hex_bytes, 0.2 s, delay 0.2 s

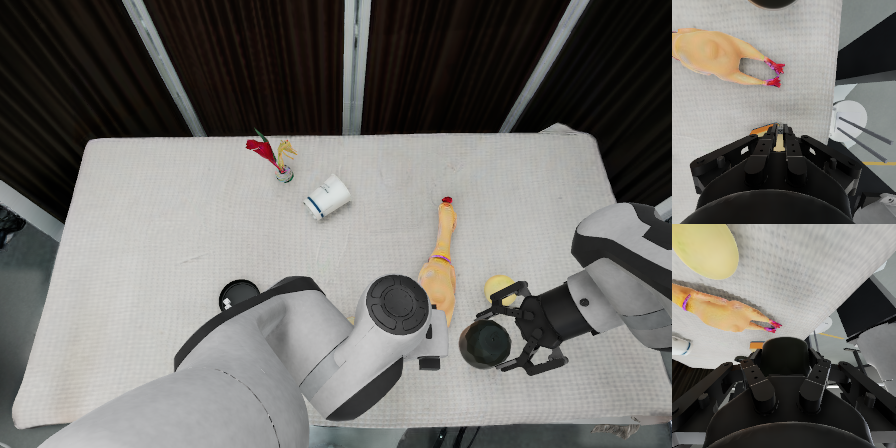R 256 758 124, -67 71 -23, 32 0 -95, 69. L 66 801 115, 0 100 -1, -3 -1 -100, 10. Camera 885, 0 91 41, 100 0 0

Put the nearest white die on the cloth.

800800800800800800A7D8AC8468A1800800800FFB
